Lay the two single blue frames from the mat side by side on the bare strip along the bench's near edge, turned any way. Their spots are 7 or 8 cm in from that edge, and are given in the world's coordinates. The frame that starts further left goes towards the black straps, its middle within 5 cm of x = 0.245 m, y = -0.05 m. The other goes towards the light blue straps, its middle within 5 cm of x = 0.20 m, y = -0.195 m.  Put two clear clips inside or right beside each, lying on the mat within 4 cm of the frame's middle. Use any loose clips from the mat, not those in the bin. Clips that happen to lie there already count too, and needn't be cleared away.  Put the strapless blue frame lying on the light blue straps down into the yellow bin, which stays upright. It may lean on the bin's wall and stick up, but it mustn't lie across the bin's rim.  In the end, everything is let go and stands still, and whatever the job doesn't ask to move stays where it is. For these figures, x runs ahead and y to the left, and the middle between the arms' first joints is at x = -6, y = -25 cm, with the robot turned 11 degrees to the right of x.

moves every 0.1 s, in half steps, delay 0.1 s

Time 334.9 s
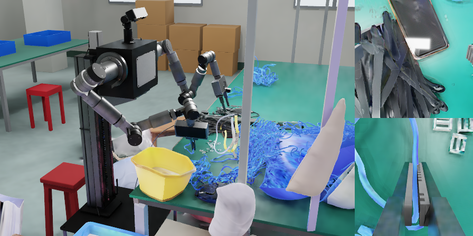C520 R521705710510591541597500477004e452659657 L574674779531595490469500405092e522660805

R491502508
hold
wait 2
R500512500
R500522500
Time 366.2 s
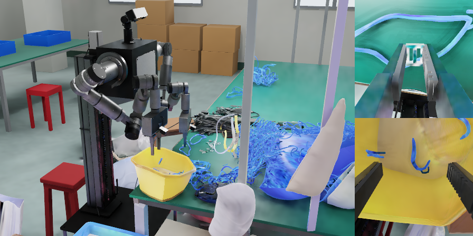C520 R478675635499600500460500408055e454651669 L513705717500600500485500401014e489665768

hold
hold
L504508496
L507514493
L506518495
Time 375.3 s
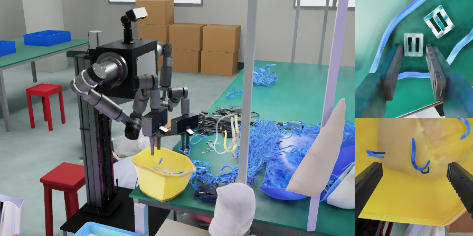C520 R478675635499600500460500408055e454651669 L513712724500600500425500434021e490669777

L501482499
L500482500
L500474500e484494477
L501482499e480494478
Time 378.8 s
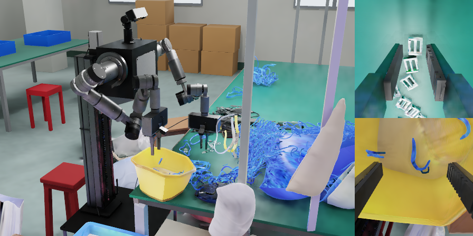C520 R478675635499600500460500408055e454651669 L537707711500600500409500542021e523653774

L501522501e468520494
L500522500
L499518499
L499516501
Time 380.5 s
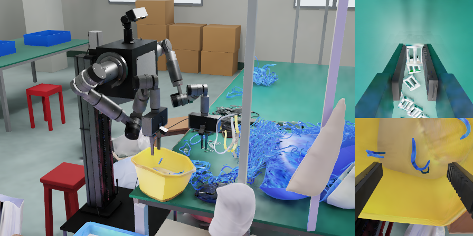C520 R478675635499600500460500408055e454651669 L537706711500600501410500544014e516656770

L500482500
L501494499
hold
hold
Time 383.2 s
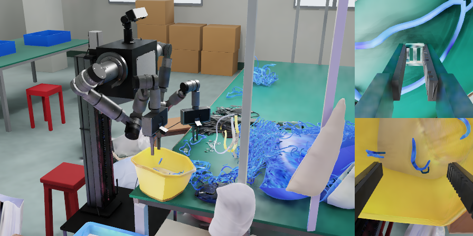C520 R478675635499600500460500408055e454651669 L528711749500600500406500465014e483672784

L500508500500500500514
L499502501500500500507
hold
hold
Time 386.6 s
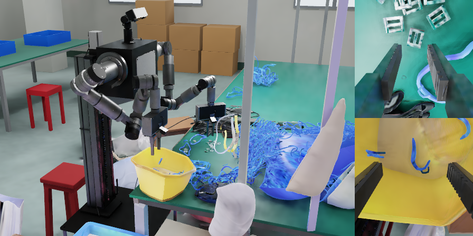C520 R478675635499600500460500408055e454651669 L548706751501600500404501471025e496666775

L500522500
L500522500
L500522500
L500518500
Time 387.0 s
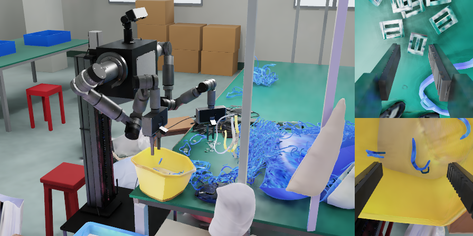C520 R478675635499600500460500408055e454651669 L549710751501600500404501472025e495667777

L499514501
L499508501500502500474
L500502500500502500474
L499502501501500501484
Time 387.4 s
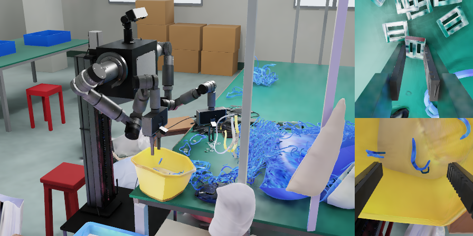C520 R478675635499600500460500408055e454651669 L550712751502600500404502472015e495668778

L496502501500500503486
L496502501499500501486
L497502500500500500486
L497490500
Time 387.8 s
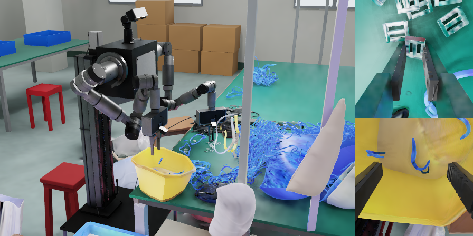C520 R478675635499600500460500408055e454651669 L550712751502600500404502472014e495667778

L496478501
L497484500
L501482499
L500476500
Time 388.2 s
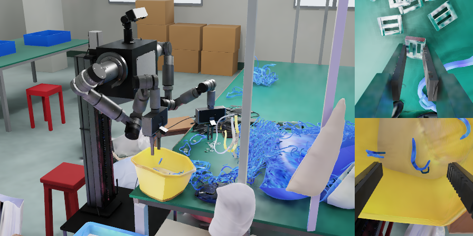C520 R478675635499600500460500408055e454651669 L548709752500600501404500472014e495667777

L501482499
L500482500
L500474500
L503482500
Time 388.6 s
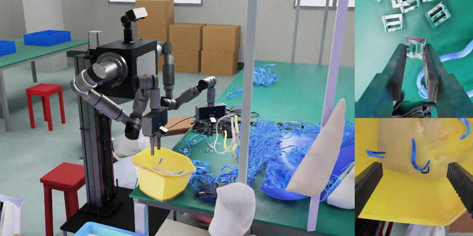C520 R478675635499600500460500408055e454651669 L548705752500600501404500472014e497666775

L503494500
hold
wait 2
L483502508500496500490e489508512
L442506522500490500490e468524539
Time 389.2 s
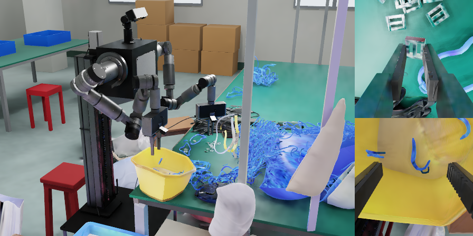C520 R478675635499600500460500408055e454651669 L548703751500600500404501472014e497666776

L408510532501486501490e449534560
L418510525501490501490e455526551
L463506512e479512524
L491502502
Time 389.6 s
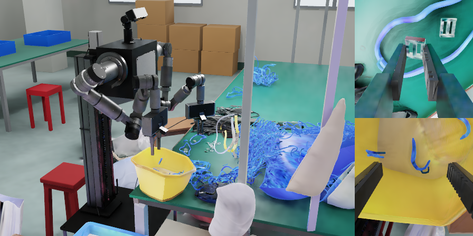C520 R478675635499600500460500408055e454651669 L533704756500600501406500465014e490671784

hold
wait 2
L501508499
L503516497
L503520497
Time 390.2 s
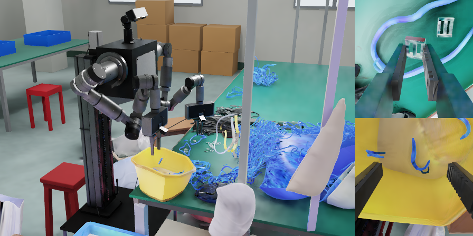C520 R478675635499600500460500408055e454651669 L533705756500600500406501465014e489671784

L501520499
L500520500
L499522501
L497518500
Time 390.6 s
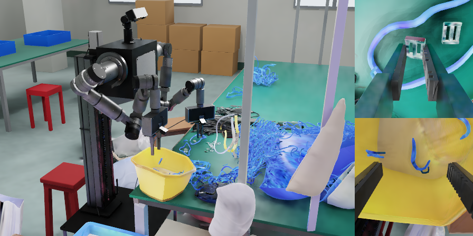C520 R478675635499600500460500408055e454651669 L534709755501600500406501465014e488672786

L499516499
L500508500499500501514
L500502500500500500507
hold
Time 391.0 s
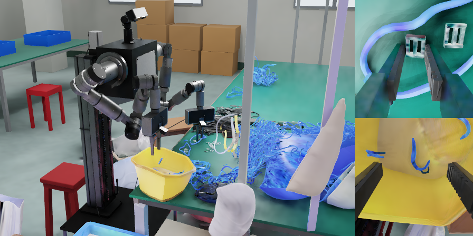C520 R478675635499600500460500408055e454651669 L534712755500600500406500465024e486672787

hold
hold
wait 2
L500488500
L500476500
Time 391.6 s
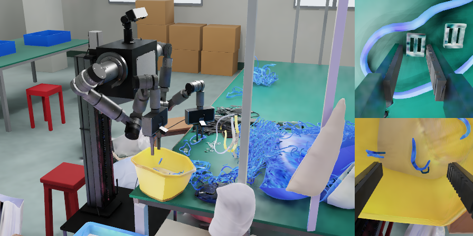C520 R478675635499600500460500408055e454651669 L533712756500600501406500465021e487672787

L500482500
L501482501
L500476500
L501482499
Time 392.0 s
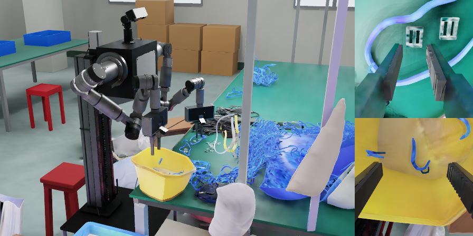C520 R478675635499600500460500408055e454651669 L533707756500600501406500465021e488671785

L501480499
L500474500
L500482500
L500482500500500500519
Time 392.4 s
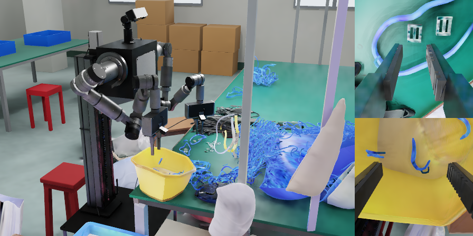C520 R478675635499600500460500408055e454651669 L533703756500600501406500465021e491670783

L500476500500500500519
L501482499500500500510
L501482499500500500520
L500476500500500500520
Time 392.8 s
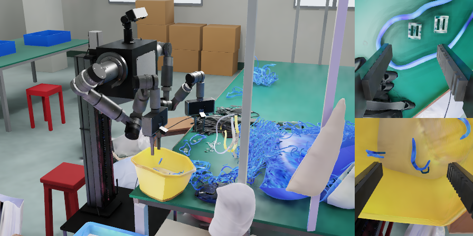C520 R478675635499600500460500408055e454651669 L533699756499600501406500465049e493669781

L500480500500500500510
L500492500
hold
hold
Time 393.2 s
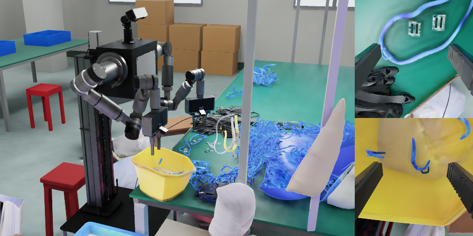C520 R478675635499600500460500408055e454651669 L533696756499600501406500465060e495668780

hold
L510498505500498500500e510498505
L534492517503492500500e536494513
L562482533504484499500e567486523
L584468545504476499500e590476534
L596454553501472499500e603464539
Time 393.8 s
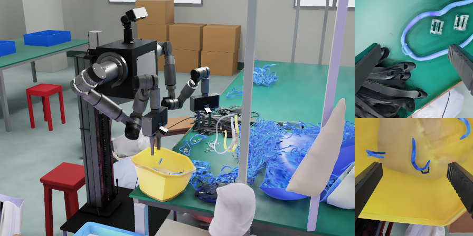C520 R478675635499600500460500408055e454651669 L545693762499600503411501454060e507665784

L598442555499470499500e603456539
L585436550496470498500e593452537
L567442539496476498500e572456532
L541462525496486498500e544470519
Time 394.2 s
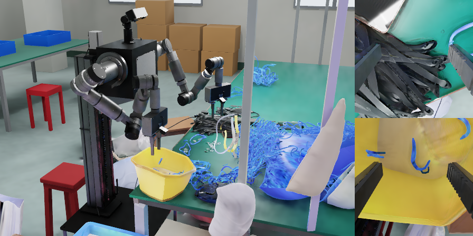C520 R478675635499600500460500408055e454651669 L562680772500600501423500436060e524658790

L517484509e517488507
L503496500
L500500500
hold
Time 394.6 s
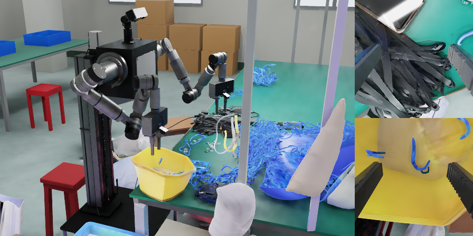C520 R478675635499600500460500408055e454651669 L565678773500600500424500435060e528655792

hold
hold
hold
hold
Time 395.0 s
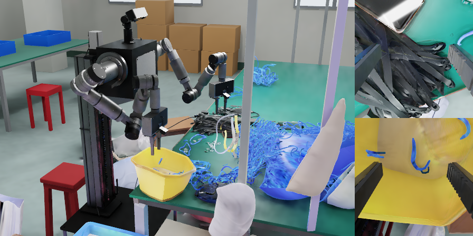C520 R478675635499600500460500408055e454651669 L565678773500600500424500435060e528655792

hold
hold
hold
hold
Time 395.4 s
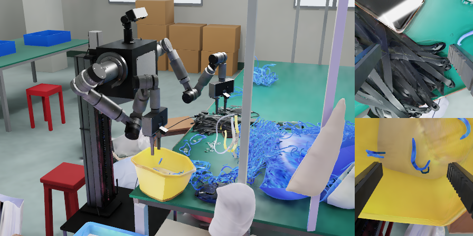C520 R478675635499600500460500408055e454651669 L565678773500600500424500435060e528655792

hold
hold
hold
hold
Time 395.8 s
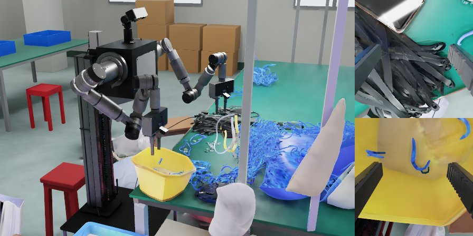C520 R478675635499600500460500408055e454651669 L565678773500600500424500435060e528655792

done
